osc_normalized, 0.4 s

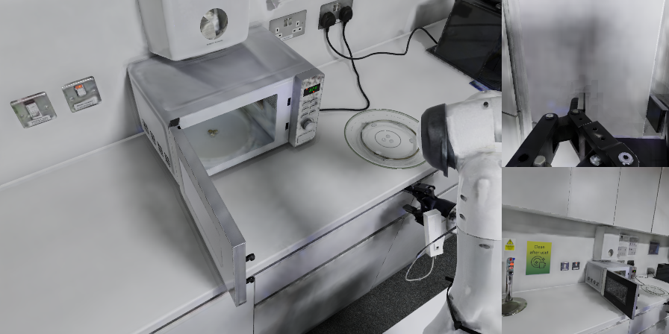R 415 -332 -91, 90 2 -43, 43 2 90, 63. Camera -6 468 869, 58 -35 -73, -52 -86 0

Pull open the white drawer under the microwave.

[-0.225, -0.005, 0.054, -0.004, 0.434, 0.005, -0.41]
